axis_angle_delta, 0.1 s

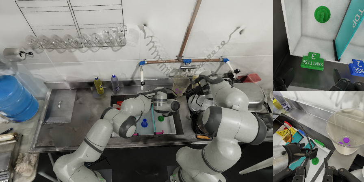R 556 -400 198, 37 50 -78, 58 -78 -22, 35. L 590 -253 -2, 54 6 -84, -19 98 -5, 86. Camera -122 16 1250, 56 -3 -83, -5 -100 0

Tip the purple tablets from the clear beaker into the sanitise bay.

right position: 3.0 0.9 -0.7; rotation: -0.42 -0.88 0.22 9.2; gripper: 3.6
left position: -2.2 0.6 1.2; rotation: -0.28 0.36 0.89 9.5
